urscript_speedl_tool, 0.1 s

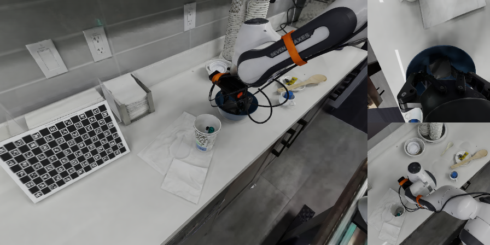R 206 537 570, -1 100 0, -56 0 83, 74. Camera 567, 0 74 67, 100 0 0

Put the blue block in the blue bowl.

speedl(in_tool([0.002, 0.001, -0.041, 0.00, 0.00, 0.00]), a=5)
rq_move(39)
